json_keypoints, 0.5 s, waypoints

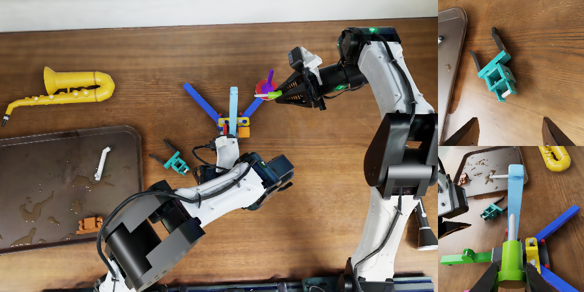R 412 -116 187, -6 91 -40, 99 -1 -16, 20. L 279 59 77, 50 53 -69, 24 -85 -48, 45. Camera 27 35 890, 36 -1 -93, -4 -100 0
{"right": {"points": [419.6, -225.5, 235.5, 392.7, -115.8, 190.3, 431.9, -116.0, 183.9]}, "left": {"points": [219.2, -4.5, 159.7, 286.5, 31.4, 61.4, 270.9, 86.7, 92.7]}}

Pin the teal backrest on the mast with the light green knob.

{"right": {"points": [419.7, -225.5, 235.7, 399.1, -115.9, 189.5, 425.8, -116.0, 185.2]}, "left": {"points": [204.3, 1.2, 127.4, 286.7, 45.5, 45.4, 249.7, 97.3, 62.7]}}
